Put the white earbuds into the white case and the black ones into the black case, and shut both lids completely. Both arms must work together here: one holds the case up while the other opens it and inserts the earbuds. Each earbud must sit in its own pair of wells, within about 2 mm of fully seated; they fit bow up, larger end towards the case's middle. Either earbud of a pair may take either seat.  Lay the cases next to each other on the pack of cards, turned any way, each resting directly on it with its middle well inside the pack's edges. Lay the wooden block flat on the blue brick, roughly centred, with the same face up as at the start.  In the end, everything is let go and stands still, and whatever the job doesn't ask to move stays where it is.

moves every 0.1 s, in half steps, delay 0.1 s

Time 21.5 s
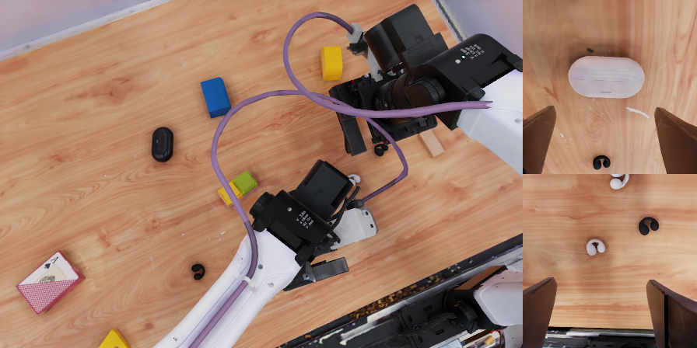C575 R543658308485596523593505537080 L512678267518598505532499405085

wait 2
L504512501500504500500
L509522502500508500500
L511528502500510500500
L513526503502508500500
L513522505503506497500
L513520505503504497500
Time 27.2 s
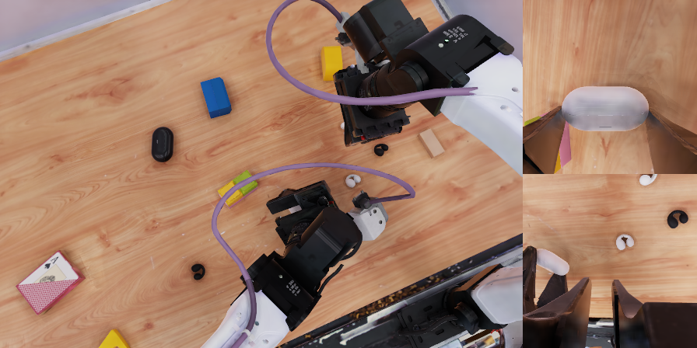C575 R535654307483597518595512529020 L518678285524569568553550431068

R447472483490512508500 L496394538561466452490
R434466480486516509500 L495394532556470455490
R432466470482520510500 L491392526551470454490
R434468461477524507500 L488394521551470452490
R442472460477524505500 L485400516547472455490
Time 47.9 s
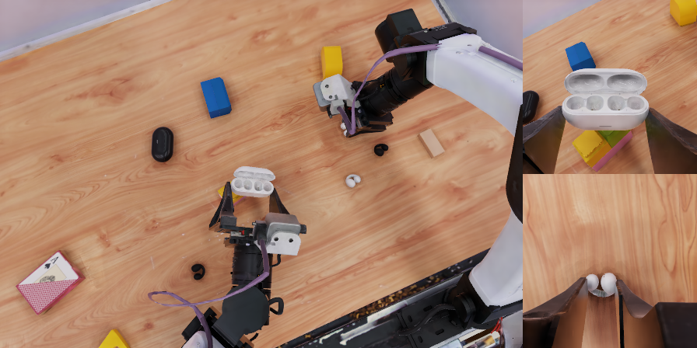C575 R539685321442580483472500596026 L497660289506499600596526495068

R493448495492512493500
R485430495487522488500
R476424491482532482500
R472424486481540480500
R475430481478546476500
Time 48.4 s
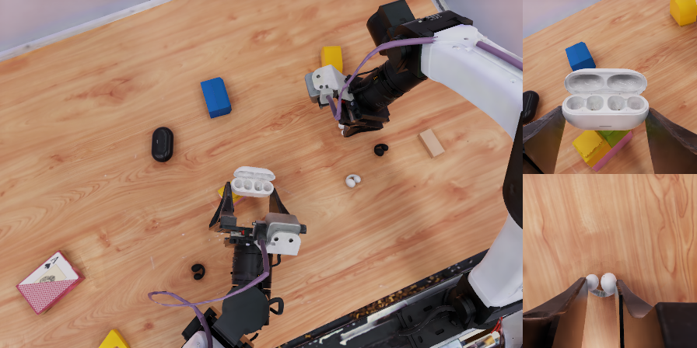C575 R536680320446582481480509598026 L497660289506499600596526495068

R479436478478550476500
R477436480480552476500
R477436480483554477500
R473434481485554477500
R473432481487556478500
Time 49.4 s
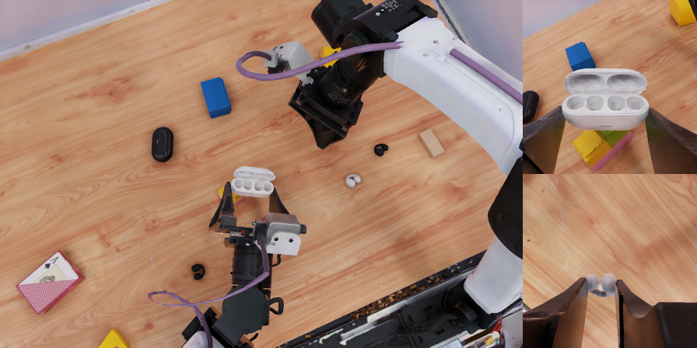C575 R524666310462591485540531586026 L497660289506499600596526495068

R465432479497560484500
R465432479497562486500
R463432480499562488500
R463434480500562490500
R463434480502564491500
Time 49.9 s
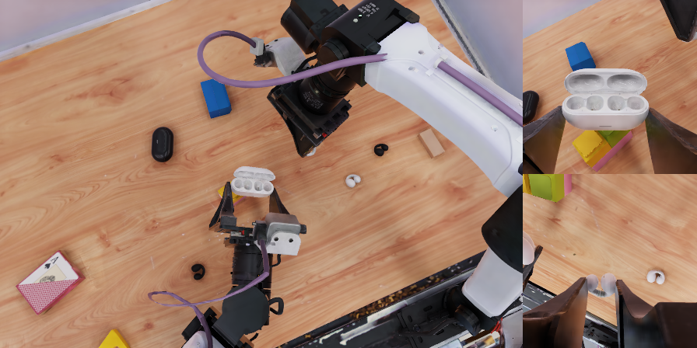C575 R516659304469594489568530567026 L497660289506499600596526495068

R461434480503564493500
R461434480503564495500
R461436482503564497500
R461438482506564499500
R459440482506566501500
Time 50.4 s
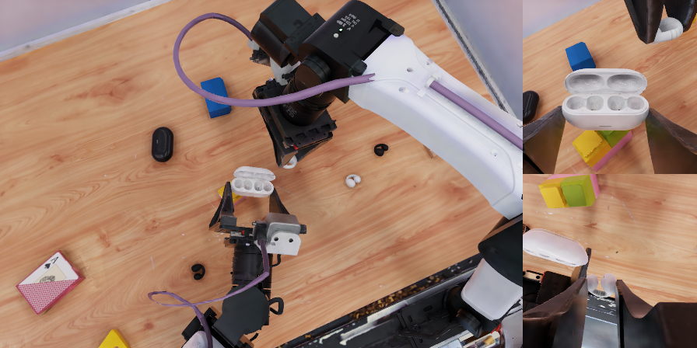C575 R508652297474596496590526536026 L497660289506499600596526495068

R459442482507566503500
R455448483509566504500
R456454485510564506500
R466460495510550506500
R475476506510536508500
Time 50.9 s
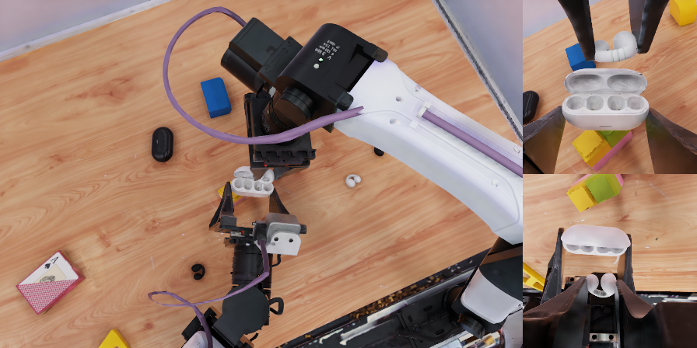C575 R501648290477597502597523508026 L497660289506499600596526495068

R483488514512524508500
R485496516512516510500
R486502511512510508500
R488502509512506508500
R488496511512504510500
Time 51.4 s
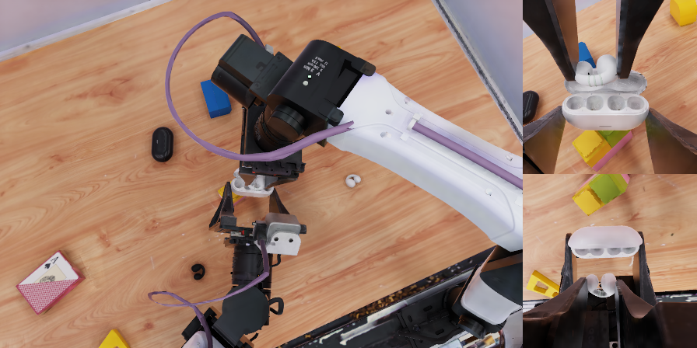C575 R498651289478598504597522496026 L497660289506499600596526495068

R488498511512504510500
R488496513512504510500
R488492513514504509500
R491486514514502509500
R493484514512502508500
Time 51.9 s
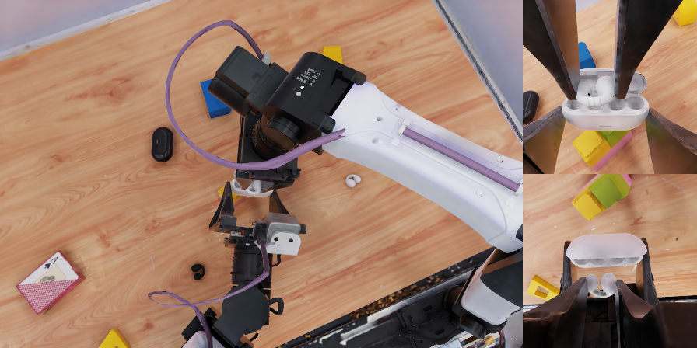C575 R497654288478597505597522495026 L497660289506499600596526495068

R495480515512502508500
R495480515512502508500
R495480515512502508500
R495480515512502508500
R497480513510502508500
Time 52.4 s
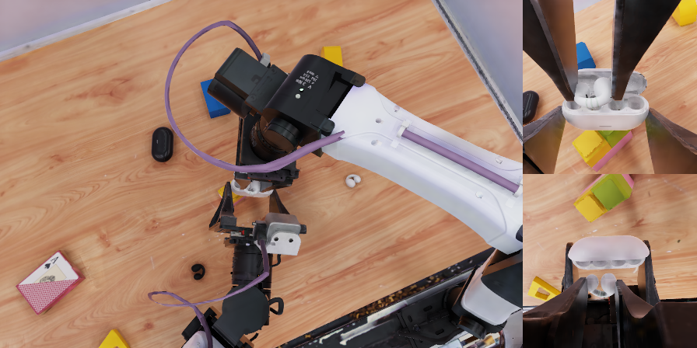C575 R496654289477597506597523495026 L497660289506499600596526495068

R498486509507502505500
R499496504
R500504502
R500506502
R502506500
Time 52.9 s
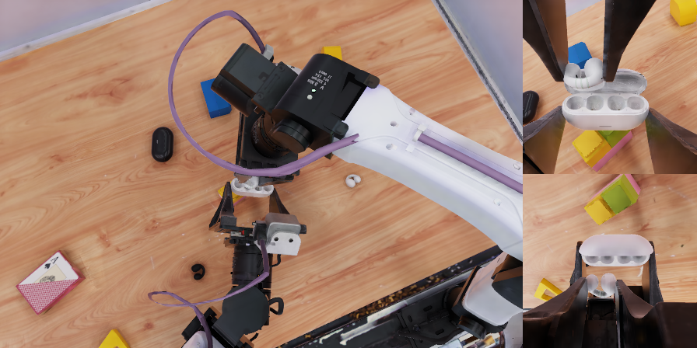C575 R496651290474596511596527495026 L497660289506499600596526495068

R502506500
R500506500
R500504500
hold
R500504500
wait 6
R495512497
R491520498498498498500
R487524497
R487520497
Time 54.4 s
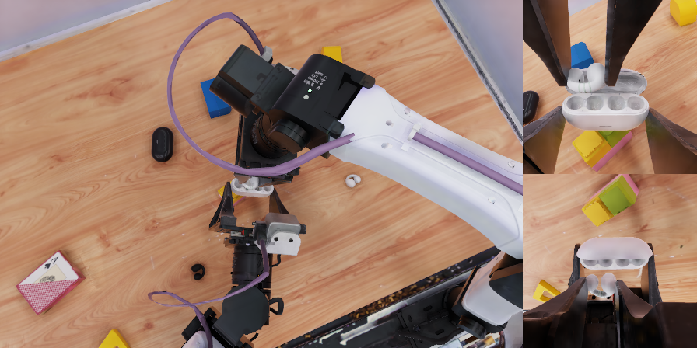C575 R496652291475596510597525495026 L497660289506499600596526495068

R489518494
R489516494
R489520494
R489518494
R489518494
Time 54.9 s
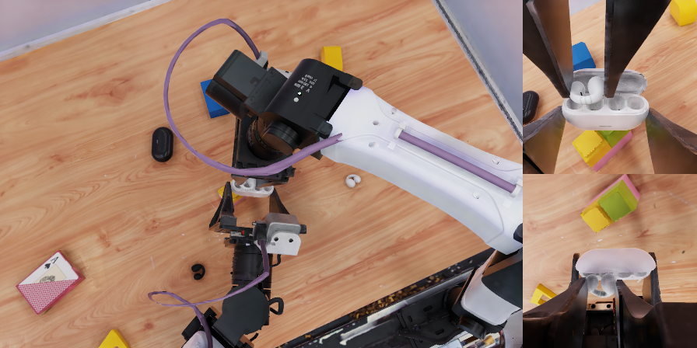C575 R495656291476597509597525495026 L497660289506499600596526495068

R489516494
R490512494
R493510495
R495506495
R495506495
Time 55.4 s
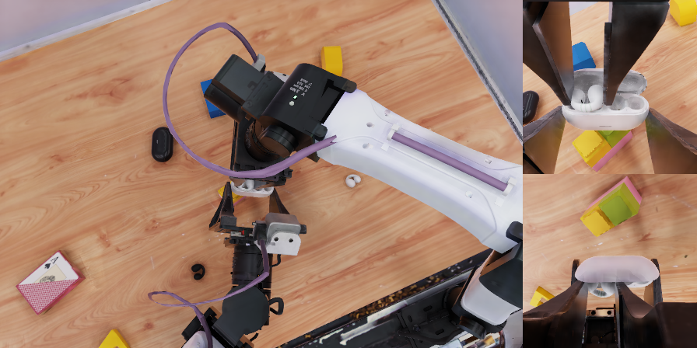C575 R494657291475596509597525495026 L497660289506499600596526495068

R495506495
R495504495
R497504495
R497502497
hold
hold
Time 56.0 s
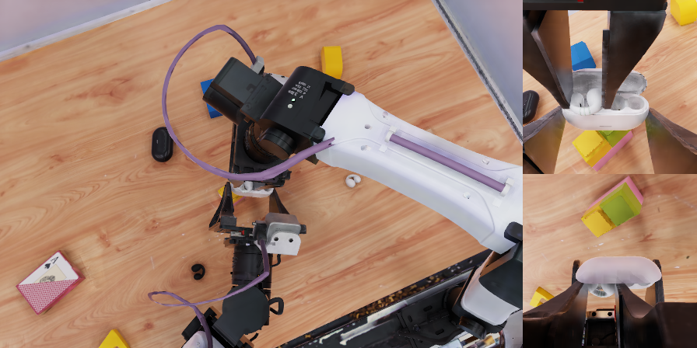C575 R494658290475596509597525495026 L497660289505499600596526495068

hold
R500494498
R499490496
R499490496
R499490496
R497494497
R497498495
R497498495
R497498497
R497498497
R497498497
R497498497
R497498497
R497498497
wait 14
R500500500500498500514
R500500500500500500505
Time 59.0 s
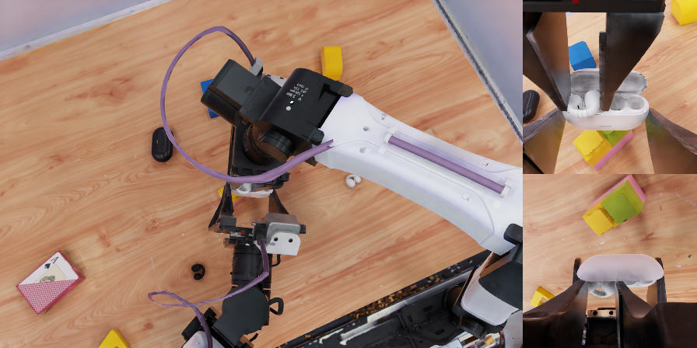C575 R493658290475596509597525495027 L497660289505499600596526495068

hold
R495500503500498502495
R497500503
R497500503
hold
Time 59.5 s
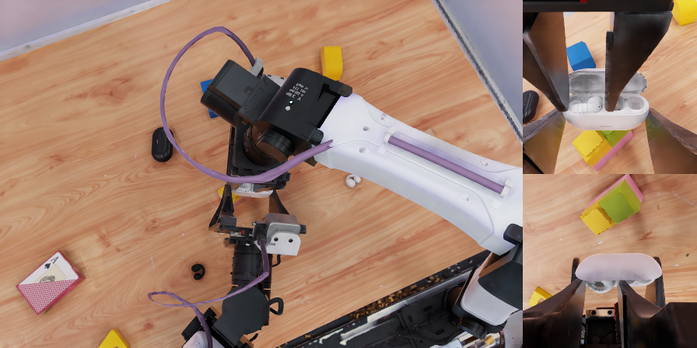C575 R494658290476597509597524495030 L497660289506499600596526495068

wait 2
R498494502
R502486502
R507472492504498501500
R511462483507498503500
R511464485507498503500
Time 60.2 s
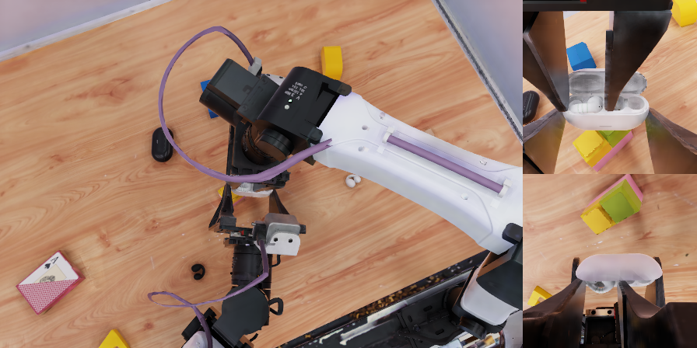C575 R494658290476597509597524496030 L497660289505499600596526495068

R509464486507498503500
R509466486505498503500
R510466488505498505500
R510466488503498505500
R508466490503498505500
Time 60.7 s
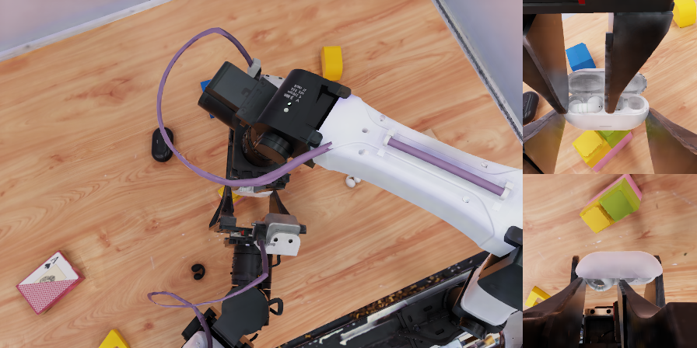C575 R494657289477597510597523497030 L497660289506498600596526495068

R508470490
R507482496
R511500502
R509512504499502494500
R509516504499502494500
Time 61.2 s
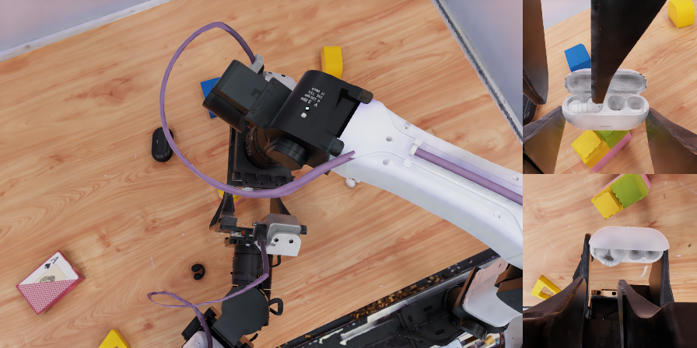C575 R494651287472595512596528499030 L498660289506498600596526494068

R507514505499502494500
R505514505
R505514503
R503512505
R503512503
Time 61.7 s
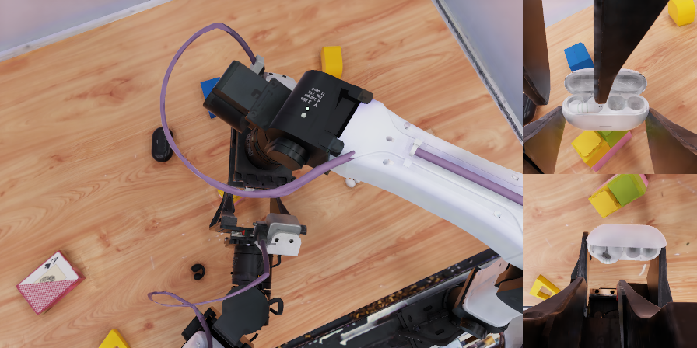C575 R494651287473596512596527499030 L498660289506499600596526494068

R503512503
R500510502
R500506502
hold
hold
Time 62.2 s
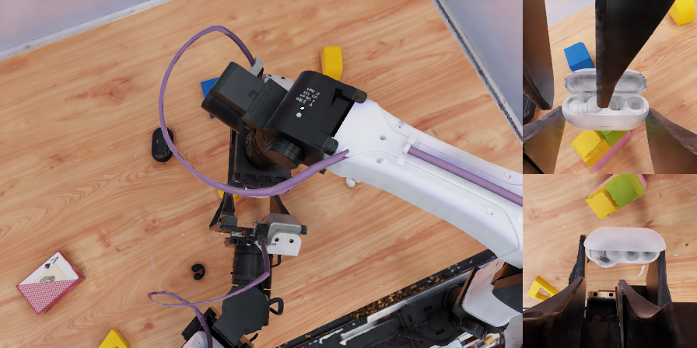C575 R494653287474596511597526499030 L498660289506499600596526494068

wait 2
R503500493502502500495
R503498485502504500495
R500504484502504500492
R493500487503504503492
R487496488504502507492
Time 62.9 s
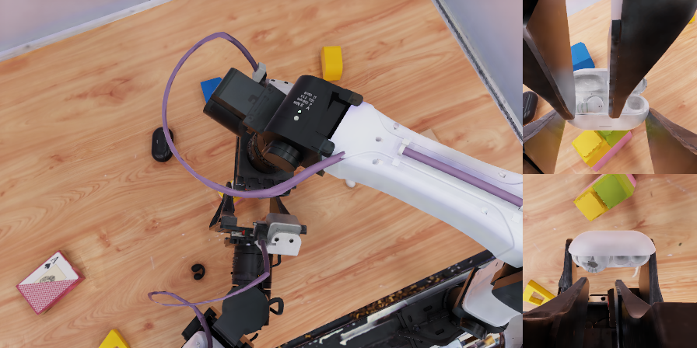C575 R496656286478597510597522498023 L498660289506499600596526494068

R482496494504502509492
R481496496504502509492
R479496498504502509493
R479492498504502509495
R483490498504502509495
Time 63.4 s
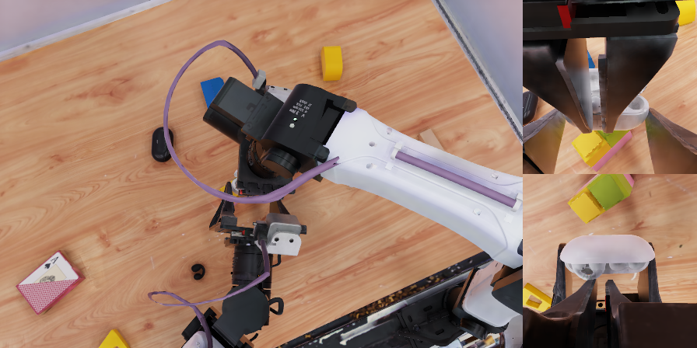C575 R496658285478597510597522497009 L498660289506499600596526494068

R483488498504502507500
R485488497504502507500
R487486499504502507500
R487486499504502507500
R487488499504500507500 L502496502
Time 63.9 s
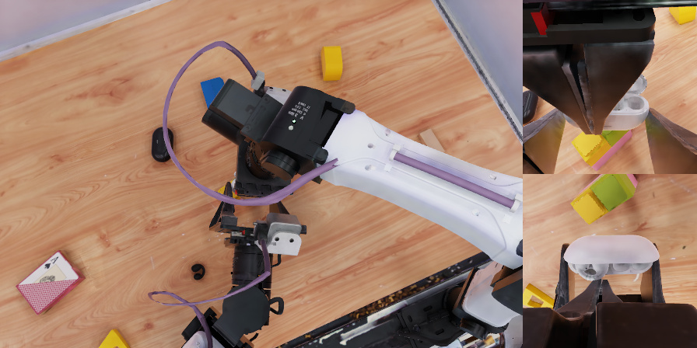C575 R495659285477597510597523497001 L498660289506500600596527494068

R491488498503500505500
R496488499
R500488500
R500490500
R500492500
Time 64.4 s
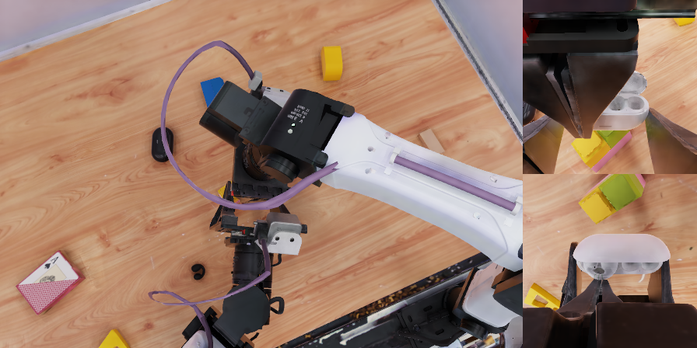C575 R494658285475596511597525497001 L498660289506499600596526494068

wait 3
R502500508
R501498514
R500498516
R501498522
R500498527
R501500524
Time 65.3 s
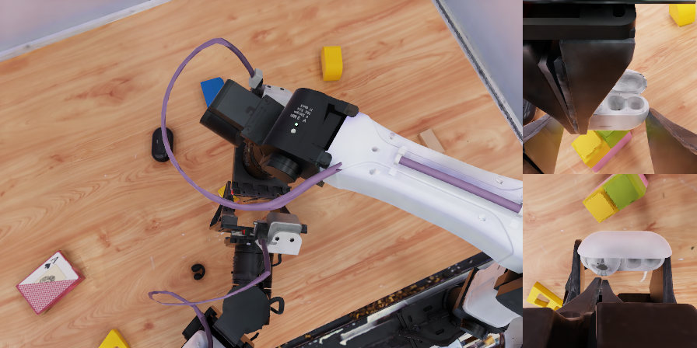C575 R493657286474596512596527497001 L498660289506499600596526494068

R503504524
R502508520495496497500
R501510516495496497500
R501512514495496495500
R502516508495496495500
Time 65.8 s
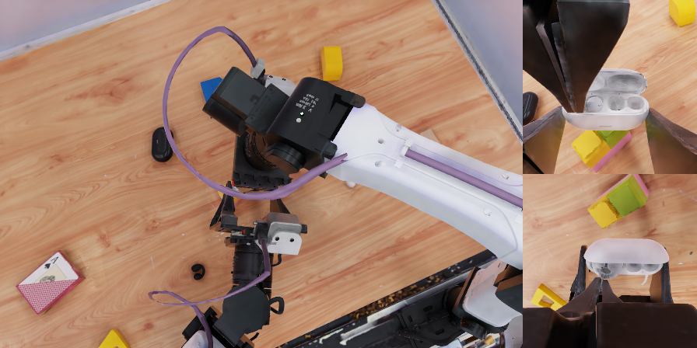C575 R493655288473595514596528497001 L498660289506499600596526494068

R499516506495496495500
R501516506495496495500
R501514506495496497500
R501514506495498497500
R501510504
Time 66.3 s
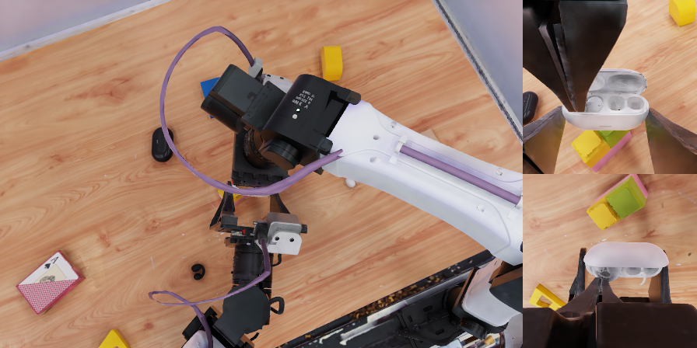C575 R493655289474596512596527498001 L498660289506499600596526495068

R501510504
R501508504
R503506503
R503504503 L500496500
R503504503 L500496500
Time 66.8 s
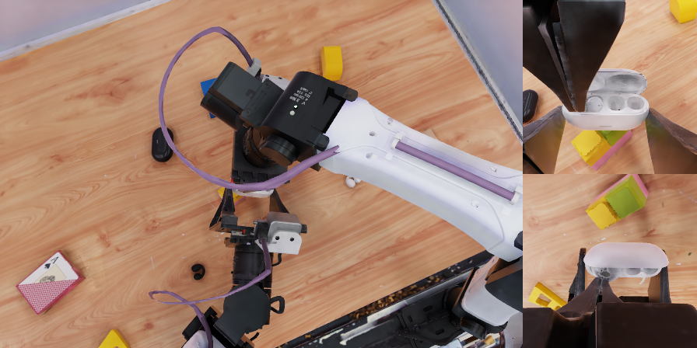C575 R493656289474596511596527498001 L498661289506500600596527495068

R503504503 L500496500
R503504503 L500496500
R503504503 L500496500
R503504503 L500496500
R503504503 L500496500
R501504504 L500496500
R503504503 L500496500
R503504503 L500496500
R501504504 L500496500
R501504504
R503504503 L500496500
R505496503500500498527
R509488502500500498527
R515466503500500498520 L498496500
R523444501 L494494501
R541448507501488494500 L494502499
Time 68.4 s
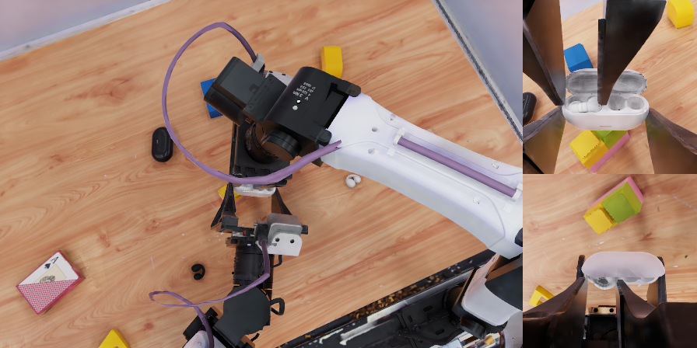C575 R495656291475596511597525497027 L498659289506497600597524495068

R558458514504478491500 L496514499493500506490
R568478512502474489500 L496520499490500508490
R575496514504470489500 L496520499492500508490
R577512516506466489500 L496514499493500506490
R578522509506462489500 L496510499495500503490
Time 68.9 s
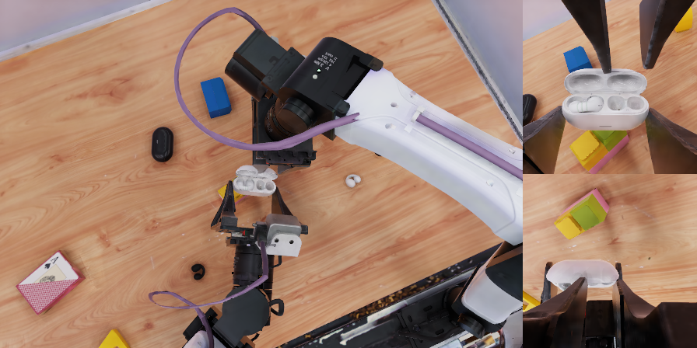C575 R505655296483598510598517504027 L498659289506498600597525494068

R551508499505468495500
R543504499503466497500
R541502501504466501500 L498508498
R554512503504462499500 L498514498
R540502497505470503500 L498514498
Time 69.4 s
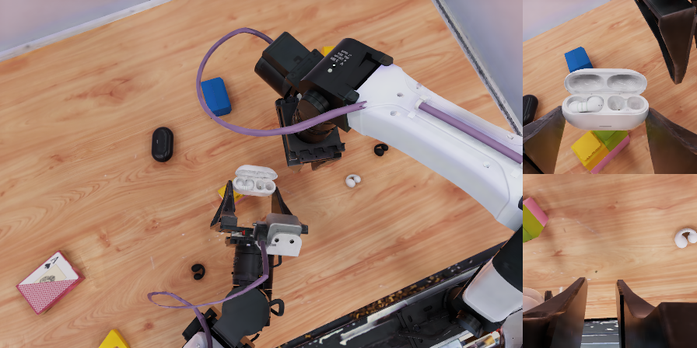C575 R519665299493600507598505520027 L498658289506498600597525494068

R539500500505468503500 L500512498
R538502498503466505500 L500510498
R551512497502464502500 L500510498
R536504496501472504500 L498508500
R532502497501472506500 L498508500
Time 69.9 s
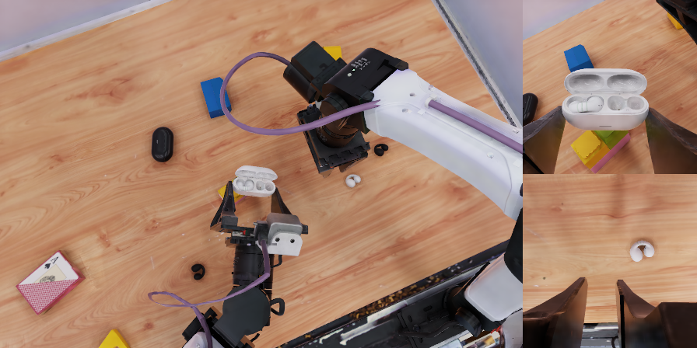C575 R533675300500600503593498536027 L498659289506499600597526494068

R521498495504472507500 L500506500
R525502491501472506500 L500506498
R521498491501476506500 L500506500
R514492497502480508500 L500506500
R507488496502482508500 L500504500
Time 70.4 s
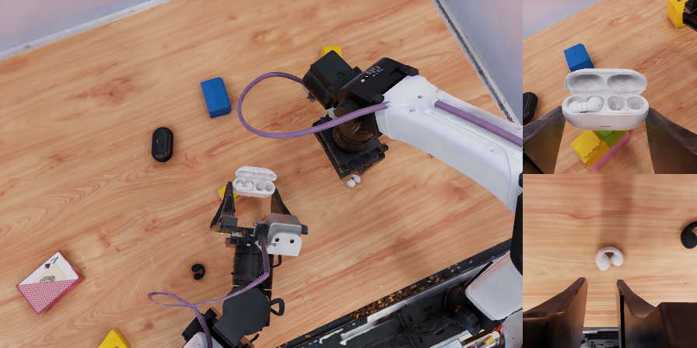C575 R540679299503600502589497546027 L498659289506499600597525494068

R501484494502484510500
R496484493502488510500
R494486491502490510500
R492488493502492510500
R492490493502492510500
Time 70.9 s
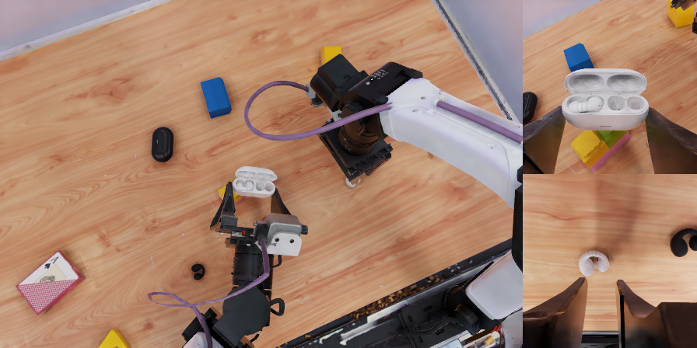C575 R543682299504600501585496552027 L498660289506499600597526494068

R490488494503494512500
R486484493503496512500
R484478493503496512500
R482476494503496512500
R482476494503496512500
